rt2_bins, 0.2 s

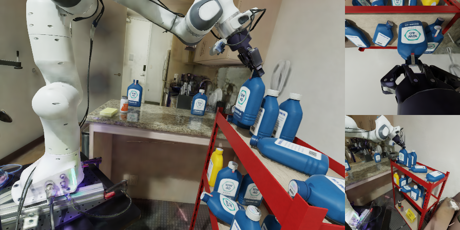R 500 -467 368, 43 -55 -71, 79 62 -1, 37. Camera -196 -661 342, 75 61 -27, 66 -74 15

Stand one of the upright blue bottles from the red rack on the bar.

0 128 128 129 128 128 128 255
